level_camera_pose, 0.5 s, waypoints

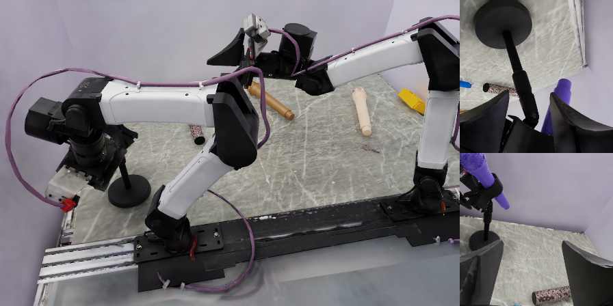R -44 388 744, -99 -13 -7, -2 -34 94, 72. L -284 519 587, -24 89 38, -92 -34 21, 50. Camera 687, 0 65 76, 100 1 0
R489597436401487493498466594072 L429630397476589538408466521050

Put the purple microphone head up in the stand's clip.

R492595435401486493497469595072 L428629394471590532410463524050
